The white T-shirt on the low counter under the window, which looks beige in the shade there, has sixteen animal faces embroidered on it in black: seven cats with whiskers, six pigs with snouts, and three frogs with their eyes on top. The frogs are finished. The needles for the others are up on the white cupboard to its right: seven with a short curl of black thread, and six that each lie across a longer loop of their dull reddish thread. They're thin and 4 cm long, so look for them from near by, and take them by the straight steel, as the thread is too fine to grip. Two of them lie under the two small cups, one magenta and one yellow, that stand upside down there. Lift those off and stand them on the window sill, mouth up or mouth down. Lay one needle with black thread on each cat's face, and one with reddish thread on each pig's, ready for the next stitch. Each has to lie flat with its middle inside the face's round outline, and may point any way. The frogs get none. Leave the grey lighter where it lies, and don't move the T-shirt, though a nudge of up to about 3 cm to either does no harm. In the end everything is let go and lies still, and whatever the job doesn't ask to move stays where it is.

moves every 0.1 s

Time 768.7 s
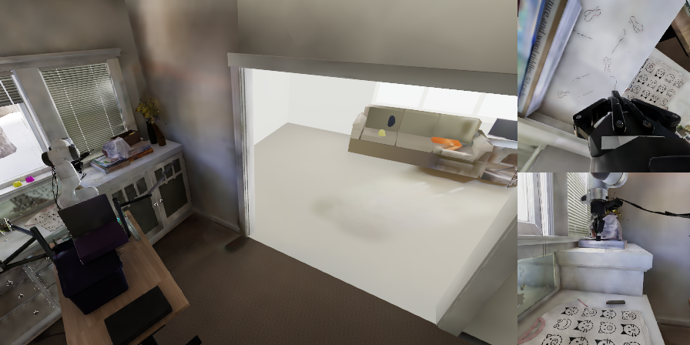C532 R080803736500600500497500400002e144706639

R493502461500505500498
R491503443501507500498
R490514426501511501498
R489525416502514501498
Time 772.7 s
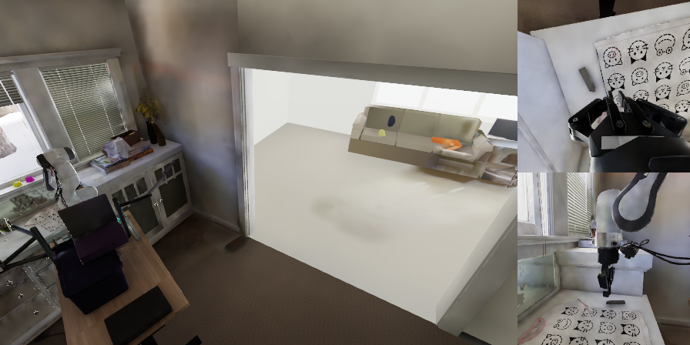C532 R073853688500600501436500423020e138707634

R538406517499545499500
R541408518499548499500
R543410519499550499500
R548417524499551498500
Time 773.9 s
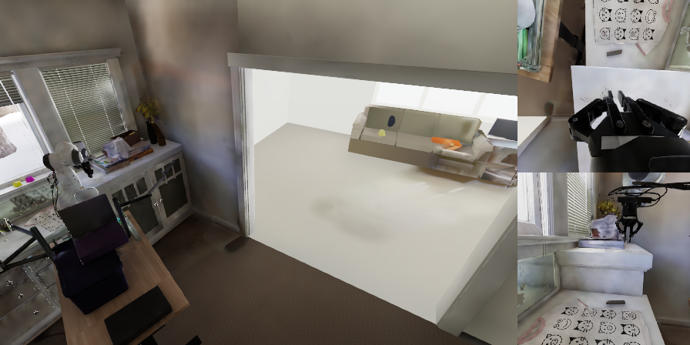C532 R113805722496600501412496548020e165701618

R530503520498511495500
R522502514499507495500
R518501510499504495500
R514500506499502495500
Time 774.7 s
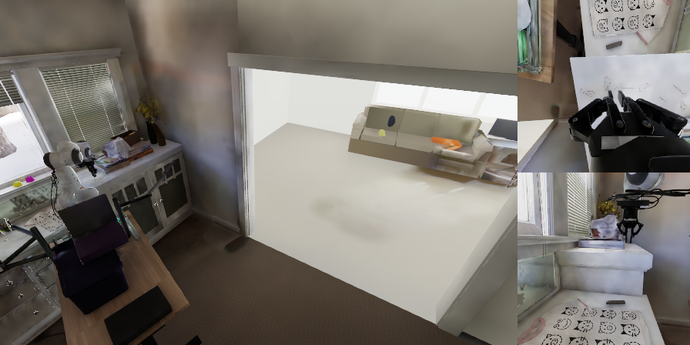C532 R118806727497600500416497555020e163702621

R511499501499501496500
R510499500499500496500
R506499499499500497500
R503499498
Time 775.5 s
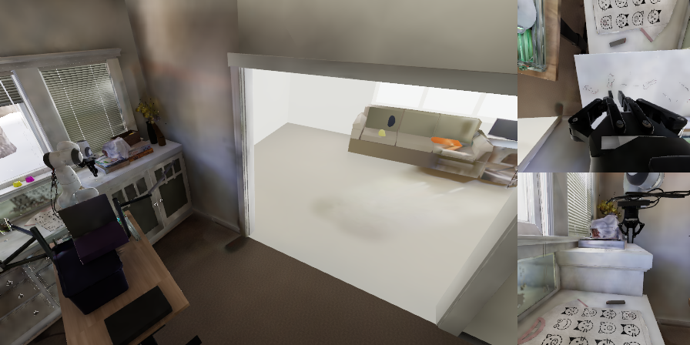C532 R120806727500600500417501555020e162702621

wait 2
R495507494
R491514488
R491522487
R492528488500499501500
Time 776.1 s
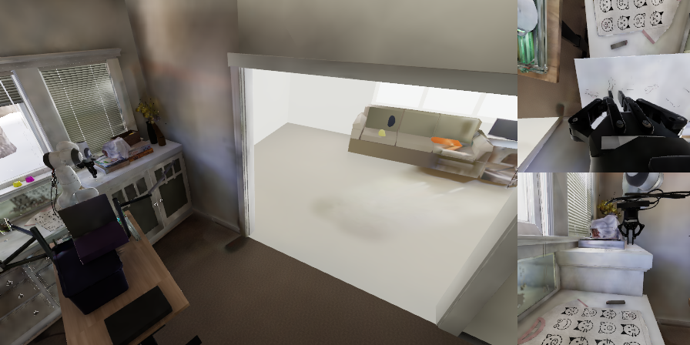C532 R119808724502600498417502555020e162702622

R494527494
R496525498
R496519500502499502500
R496515501503499502500
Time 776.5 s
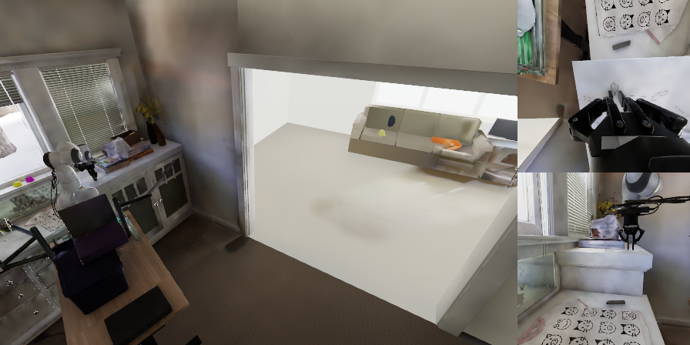C532 R119815723502600497416504555020e161702623

R496512501503500502500
R496510501503500502500
R496509500502500502500
R496509500502500502500
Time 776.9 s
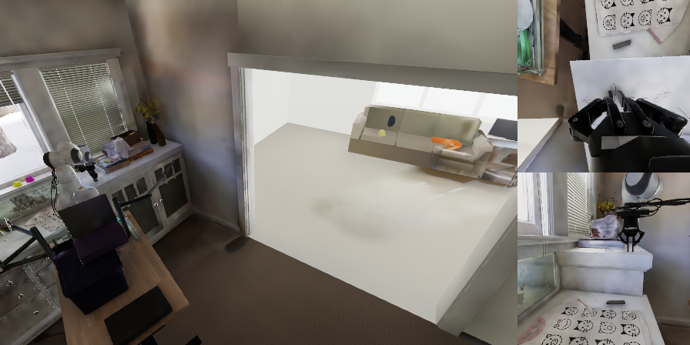C532 R119816723502600497416504555020e160702624

R496508501503500502500
R496508501503500502500
R496508500502500502492
R496509500502500502492
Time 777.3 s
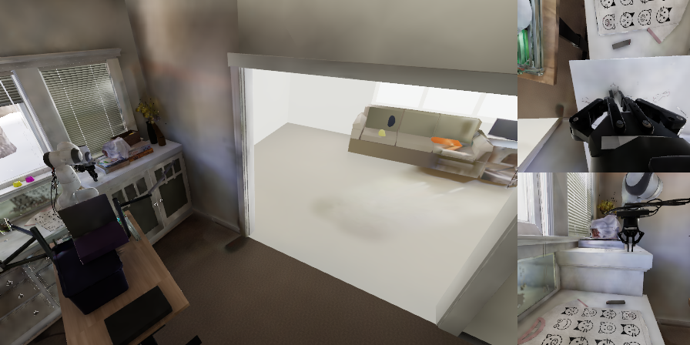C532 R119817724502600498416503555014e160702624

R497508499502500502488
R497508498501500502494
R498507497501500502491
R500506496500500501495
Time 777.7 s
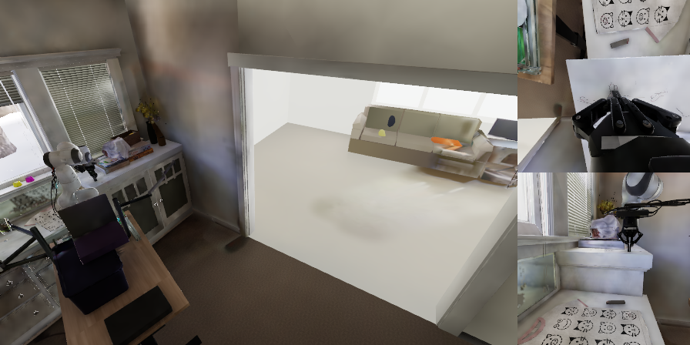C532 R118817724501600500416501554003e160702624

R500506496500500501495
R500506495
R501498495
R500490495
R500479495
R501468495
R501460495
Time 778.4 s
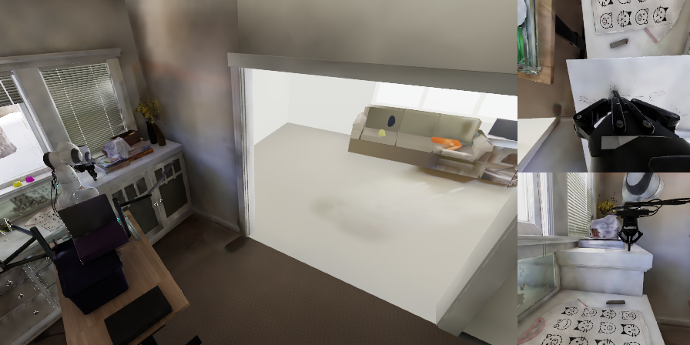C532 R118815724501600501416500554001e161702623

R501456495
R500461496
R500468496
R500477496
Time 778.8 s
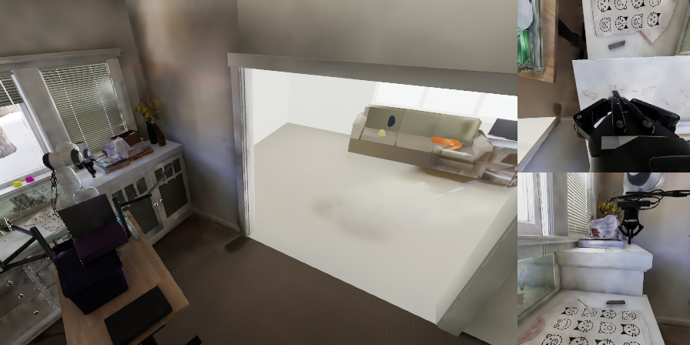C532 R118807724500600501416499554001e163701619

R500483496
R501487496
R501488496
R500489497
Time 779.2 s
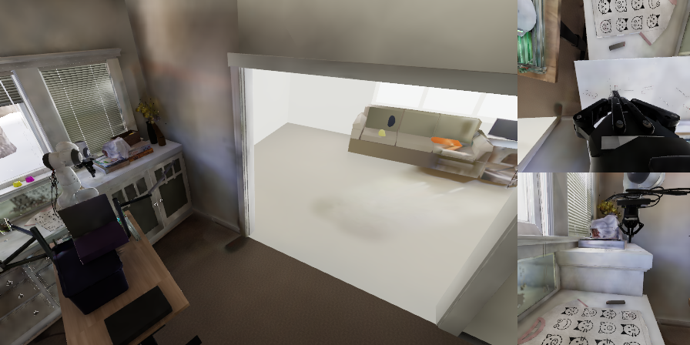C532 R118805724500600500416500554001e163701619

R500491497
R500495498
hold
hold
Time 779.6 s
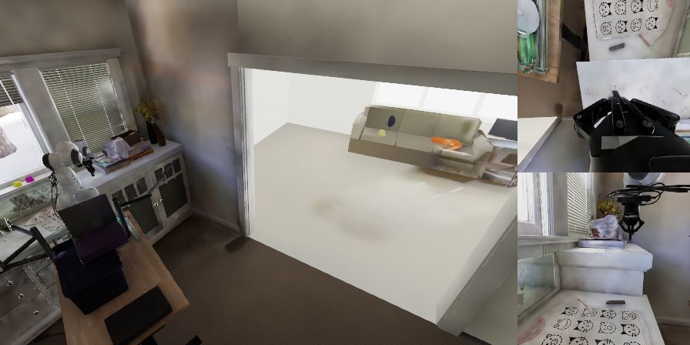C532 R118803723500600500416500554001e164701618

R501502500
R501502500
R501502500
R501502500
R501502500
R500502500
R500502500
R500502500
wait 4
R491501497500499500500
R482501493500497500500
R463501484500493500500
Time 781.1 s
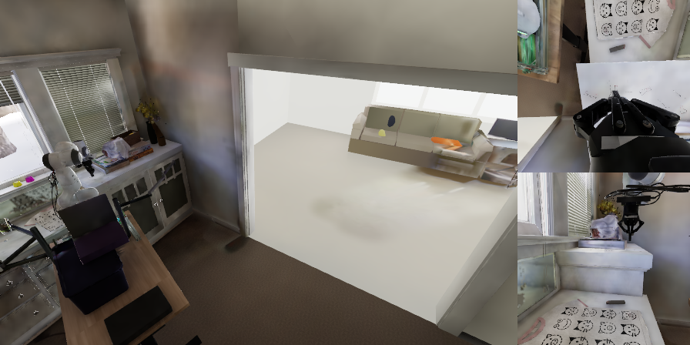C532 R116803722501600500415501553001e164701618

R449501476500489500500
R432504468500483501500
R423508462500479501500
R421523462499476502500
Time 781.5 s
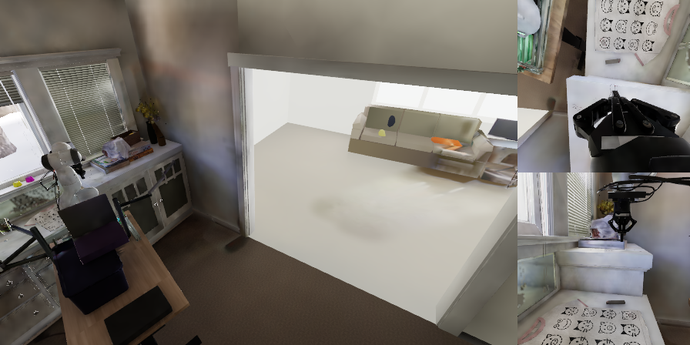C532 R097804712503600500407503537001e161701618

R422536464499473503500
R431556470498471503500
R440570476498470503500
R448580480498471503500
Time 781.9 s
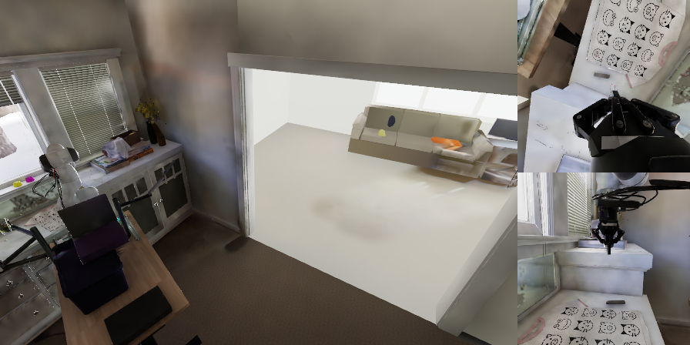C532 R078819701503600501401503510001e153702624

R451584482498472503500
R452585483498475502500
R452584483498477502500
R458579487499484502500
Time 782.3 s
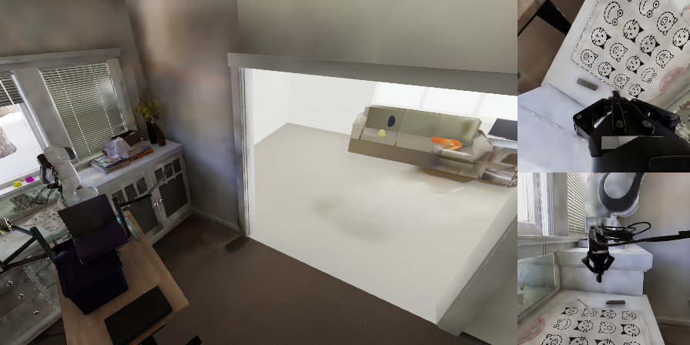C532 R065844693502600500401502486001e139707635

R464575492499490502500
R474561500500495502500
R482550506500497502500
R487535509
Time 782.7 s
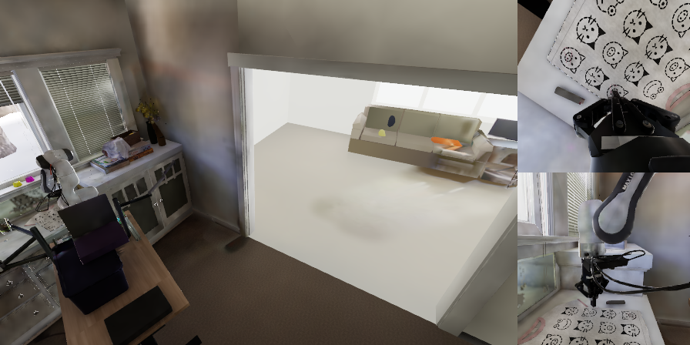C532 R060861689502600499402502480001e127713643

R490524509
R492515509
R493509509
R494505509
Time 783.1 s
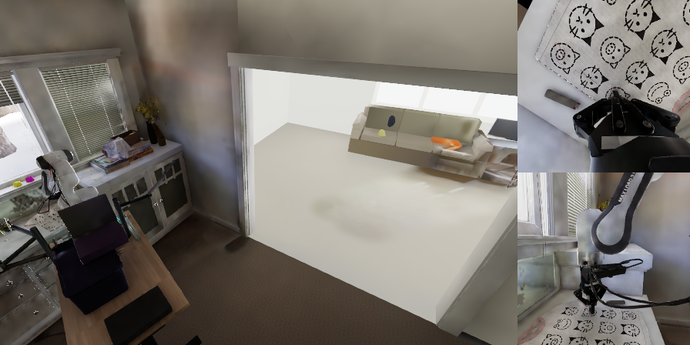C532 R059868689502600498402501480001e123717646

R495502508
R496500508
R496500508
R496500508
R496500508
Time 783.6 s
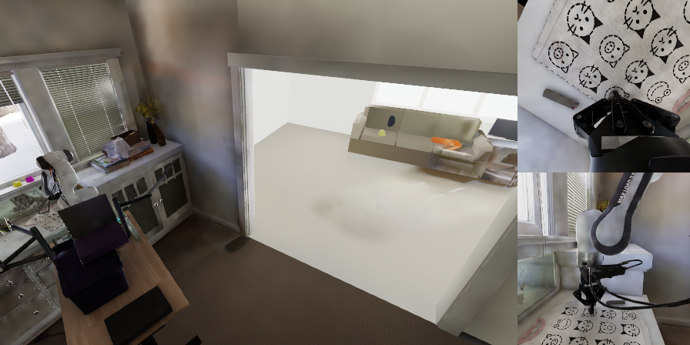C532 R058868690501600499402501480001e122718647

R497500507
R499500505
R500500503
hold
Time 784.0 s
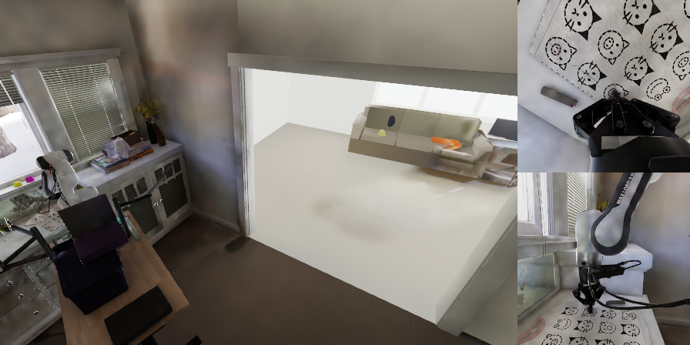C532 R057868691500600499402500480001e122718647

hold
hold
hold
R501499500500500500520
R501498500500500500520
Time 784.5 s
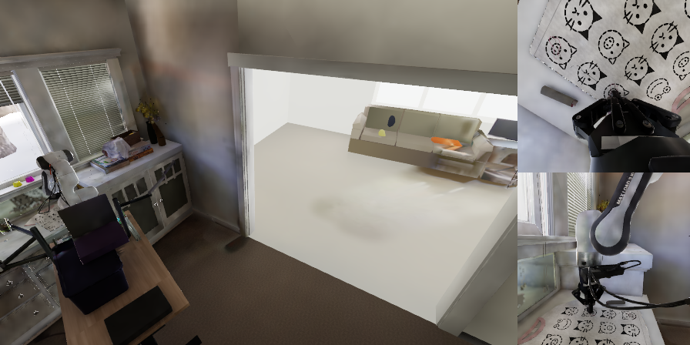C532 R057868691500600500402500480009e122718647

R501489500500498500516
R501479500500495500506
R504458503500488500500
R509440505500483499500
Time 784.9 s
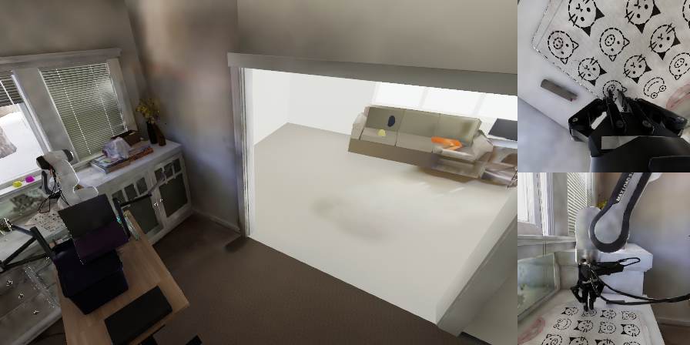C532 R056864693499600501404500473020e125716646

R518421512499474499500
R525409518499467499500
R531403521499459499500
R533403521498455499500
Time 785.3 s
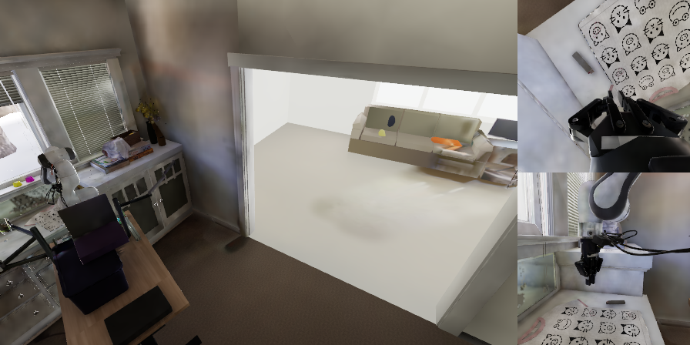C532 R062841702500600503419502441020e136709639

R532406520497452499500
R530409519497450499500
R534419526497451499500
R538428533497452500500
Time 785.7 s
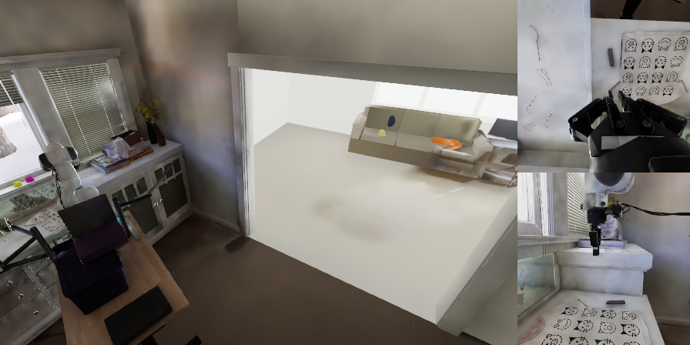C532 R071815713501600504458504410020e147704631

R545450543496456500500
R549469550496459500500
R544488547495467500500
R536499542495473500500
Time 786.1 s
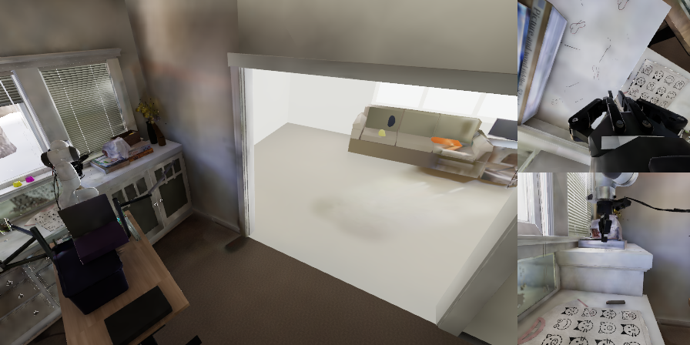C532 R087804730501600505496505400020e150704632

R522504529495481500500
R511505520495487501500
R503503510496492501500
R499500505496495502500
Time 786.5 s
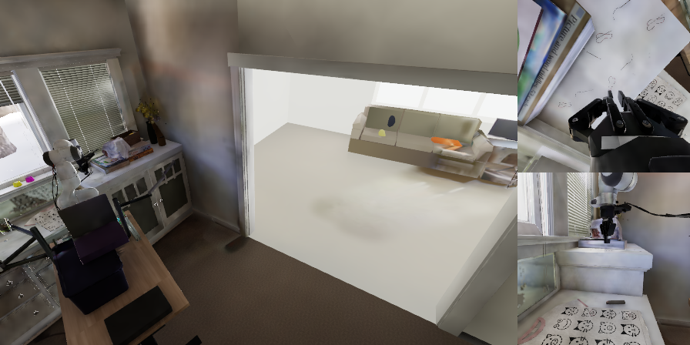C532 R093807738502600504510503401020e149705636

R497498500496498502500
R496497497496499502500
R495497496496500502500
R495497495496500502500
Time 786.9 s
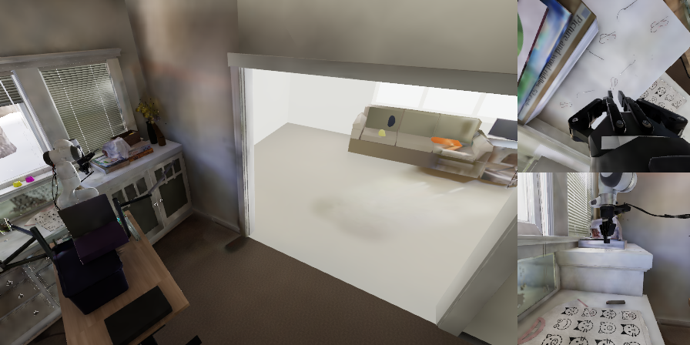C532 R093807739502600504512503401020e149705637

R495497494496500502500
R495497494496501502500
R496497496497501502500
R497498498
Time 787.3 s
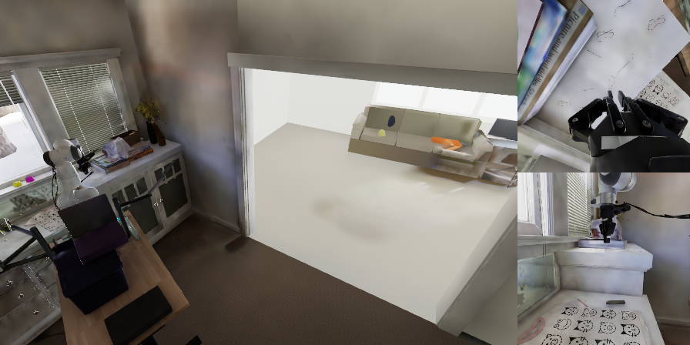C532 R092806738500600501511501401020e148705637

R498500499
hold
hold
hold
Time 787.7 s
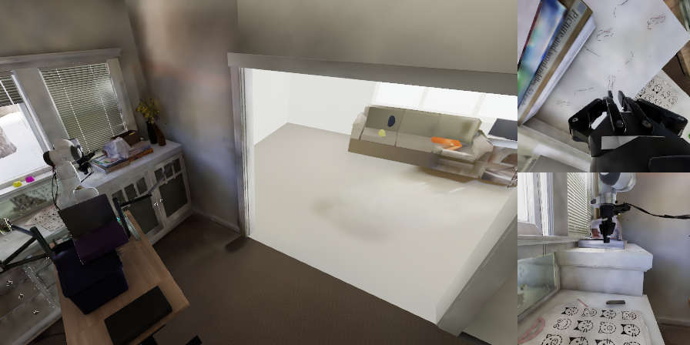C532 R092806738500600500511500401020e148705638

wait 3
R506506500501499500500
R513513501
R514521501
R512528501
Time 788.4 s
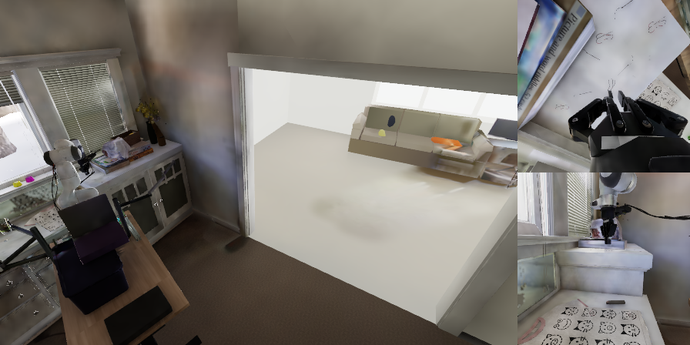C532 R094809738501600499512499401020e148705638

R506528501
R502525501
R501519501
R500514501
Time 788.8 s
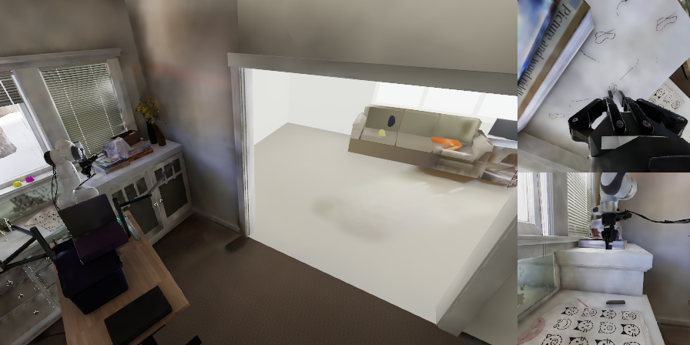C532 R095815738501600498512498401020e147706640

R500511501
R501509500
R501509500
R501508500
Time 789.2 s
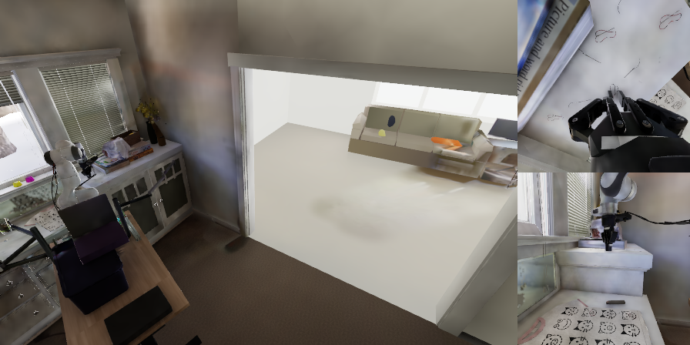C532 R095817738501600499512498401020e147706641

R501508500
R501509500
R501509500502499501492
R501510500502499501492
R501509499502499501488
R501509498501500501493
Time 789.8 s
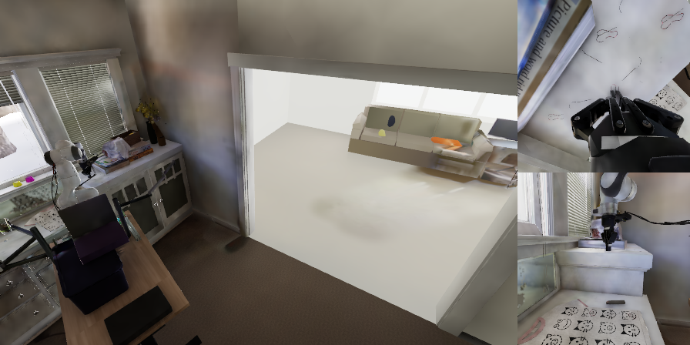C532 R095817739501600499512499401007e147706641

R501508498501500500490
R501508498501500500495
R501507498
R501507498
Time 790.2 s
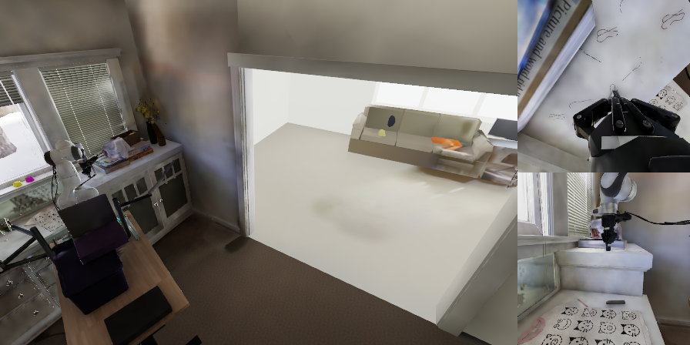C532 R095817739501600499512499401001e147706641

R501499498
R501491498
R501480498
R501469498
R502463497
R502460496
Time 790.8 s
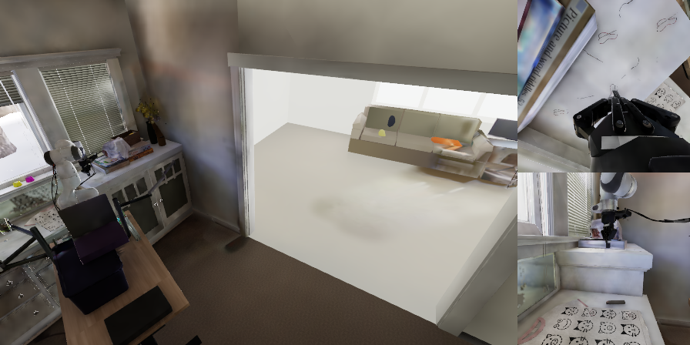C532 R095811739500600500512500401001e148706639

R502467496
R502474496
R502484496
R502490496
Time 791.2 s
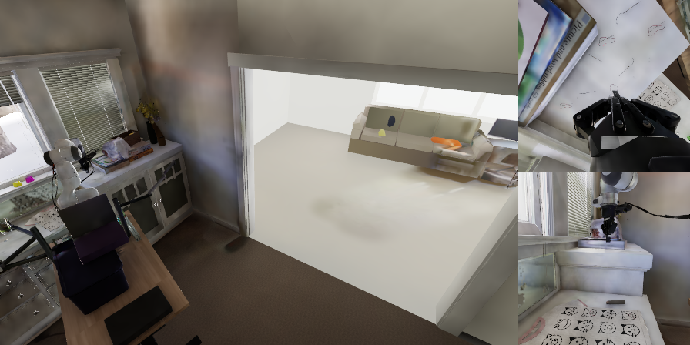C532 R095805739500600500512500401001e149705637

R502493496
R502494496
R502494496
R502494497
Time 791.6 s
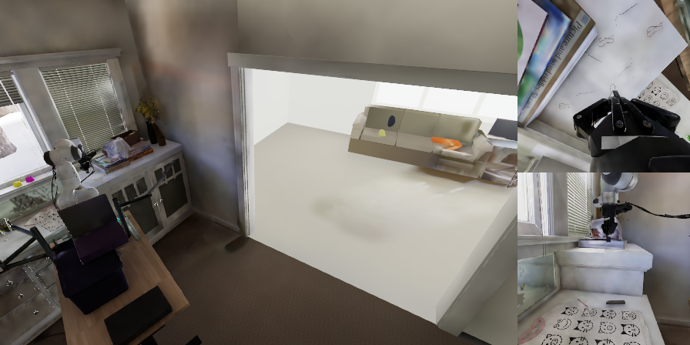C532 R095805739500600500512500401001e149705637

R502494498
R501496499
R502498500
R502501500
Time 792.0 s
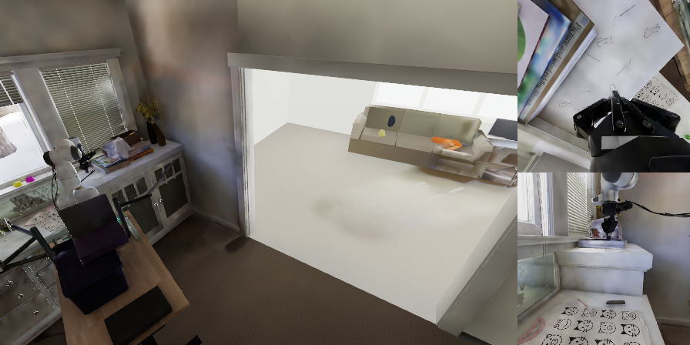C532 R095803738500600500512500401001e150705636

R502502501
R502502501
R502502501
R501502501
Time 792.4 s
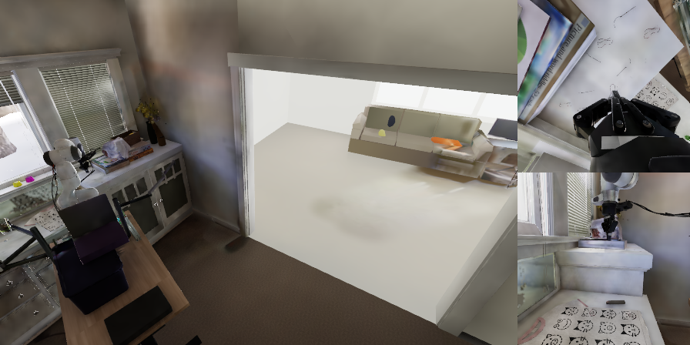C532 R095803738500600500513500401001e150705636

R501502500
R500502500
R500502500
R500502500
R495502491
R491501482
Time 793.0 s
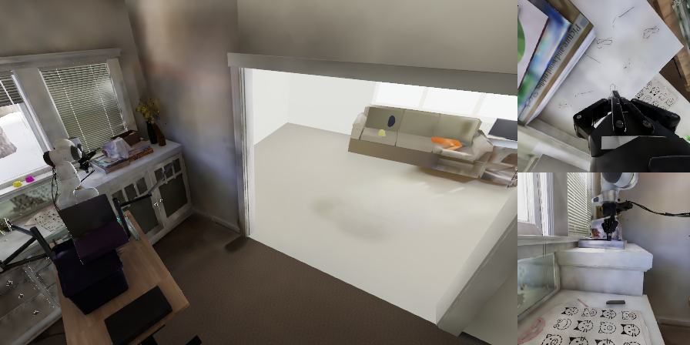C532 R095804738501600500512500401001e150704636

R482501463
R476499446
R469503428
R466507417
